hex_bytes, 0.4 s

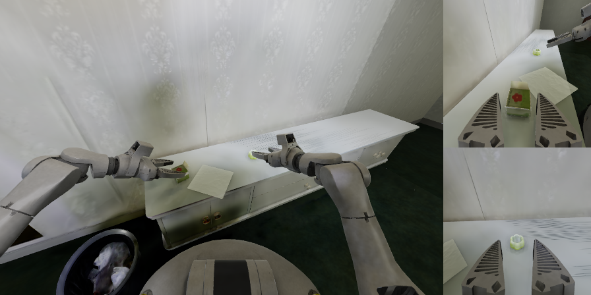R 193 471 610, -31 47 83, 94 0 35, 81. L -197 492 517, 61 57 55, 67 1 -74, 91. Base. Camera 989, 0 59 81, 100 0 0

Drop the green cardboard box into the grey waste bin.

80080080080080080051E77580C86C7F78017FA467800800800
